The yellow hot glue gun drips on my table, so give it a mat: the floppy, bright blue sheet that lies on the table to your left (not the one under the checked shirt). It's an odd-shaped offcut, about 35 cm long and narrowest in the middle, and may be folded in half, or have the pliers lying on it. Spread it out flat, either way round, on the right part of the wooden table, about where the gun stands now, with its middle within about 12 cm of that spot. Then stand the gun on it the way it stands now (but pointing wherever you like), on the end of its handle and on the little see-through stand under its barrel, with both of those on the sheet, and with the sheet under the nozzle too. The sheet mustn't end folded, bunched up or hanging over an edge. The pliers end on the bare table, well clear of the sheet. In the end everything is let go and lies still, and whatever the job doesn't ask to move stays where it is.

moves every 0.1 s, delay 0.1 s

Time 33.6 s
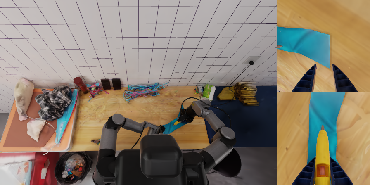C565 R591812325474595484447499585023e621717277 L545816304532593520421537451030e463727299

R500513499499501500490e496500505 L493494499
R501510500 L492494499
R499509501 L492494498
R499509501 L492495499
R500509500 L493495499
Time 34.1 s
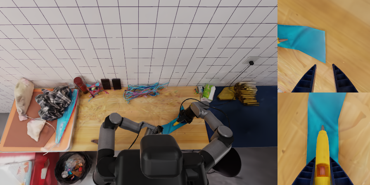C565 R591817325473595484448500586023e620719278 L541813303532593520421537451030e459725300

R500509499 L493494499
R500506499500500500535 L493493499
R500503499500500500535 L493493499
R500502499500500499528 L494493499
R500501500500500499509 L494492499
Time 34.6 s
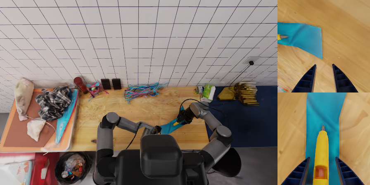C565 R591819325474595484449500586057e619720278 L537811302532593520421537451030e455723301

R501496500 L494492499
R503491501 L495492499
R504487503 L496491499
R503487504e503487503 L496490500
R503487504e503487503 L497490500
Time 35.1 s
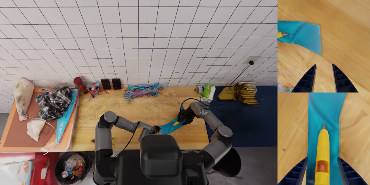C565 R591815325473595484449500586057e620717278 L534806302532593520421537451030e452721302

R505487503 L497490500
R503487502 L498490499
R503487503 L498490499
R503487503 L498490499
R502487503 L498490500
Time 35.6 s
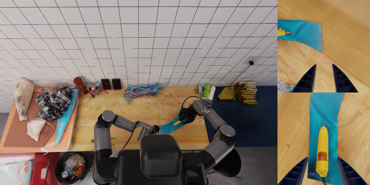C565 R593810326474595484449500586057e622713278 L533802302532593520421537451030e451718302

R501486502 L498490500
R501486502 L498490500
R501486502 L497490500
R500486502e502486502 L497490500
R500490502e501487502 L499494500
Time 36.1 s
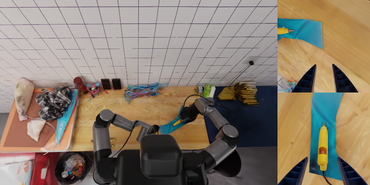C565 R594802327473595484449500586057e623709278 L532797301532593520421537451030e449715303

R502495501 L500498500
R500496500
R500496500
R500496500
R500496501
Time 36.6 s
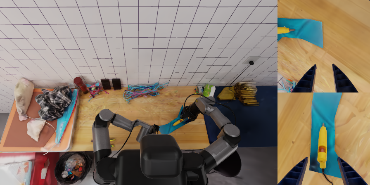C565 R594800327474595484448500586057e623706278 L532797302532593520421538451030e449714303

R500495501
R500496501
R500498501e499493502
Re499494503
hold
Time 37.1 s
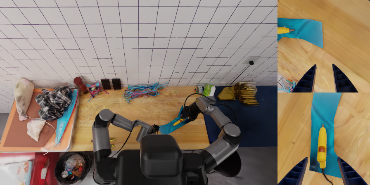C565 R594799327474595484449500586057e623705279 L532797301532593520421538451030e449714303

hold
hold
hold
hold
hold
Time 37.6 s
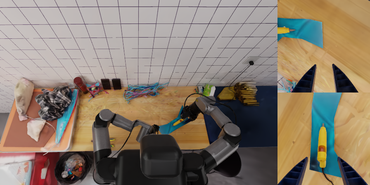C565 R594799327474595484448500586057e623704279 L532797301532593520421538451030e449714303

hold
hold
hold
hold
hold
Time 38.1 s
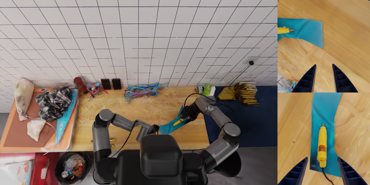C565 R594799327474595484448500586057e623704279 L532797301532593520421538451030e449714303

hold
hold
hold
hold
hold
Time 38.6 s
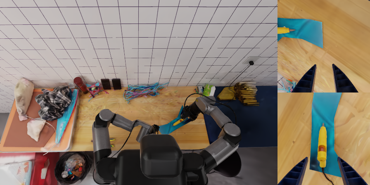C565 R594799327474595484448500586057e623704279 L532797301532593520421538451030e449714303

done
